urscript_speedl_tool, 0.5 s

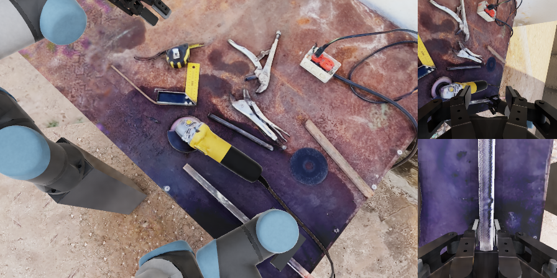R 127 876 -6, 1 100 0, -67 0 -74, 19. L -108 550 422, 70 64 -32, 58 -77 -26, 50. Camera 909, 0 96 27, 100 0 0

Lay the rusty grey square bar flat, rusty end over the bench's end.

speedl(in_tool([0.001, 0.000, 0.005, 0.00, 0.00, 0.00]), a=5) # right
rq_move(106) # right
speedl(in_tool([0.000, 0.000, 0.000, 0.00, 0.00, 0.00]), a=5) # left
rq_move(106) # left
